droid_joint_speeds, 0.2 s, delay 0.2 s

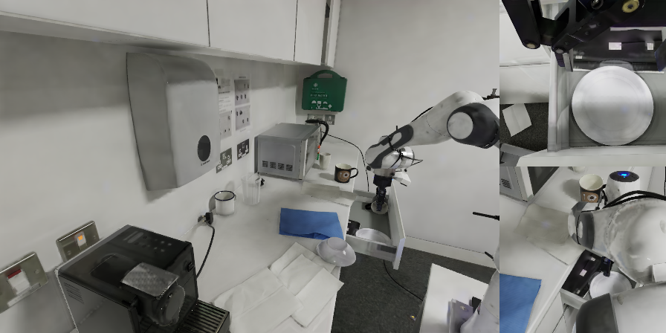R joints -23 17 -21 -119 11 128 -64, 409 -375 -8, -6 10 -99, 24 -96 -11, 85. Camera 226 789 591, 60 -71 -36, -76 -64 -1

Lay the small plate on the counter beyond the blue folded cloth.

[-0.13, 0.32, 0.08, 0.18, 0.07, 0.13, -0.09, 0.03]
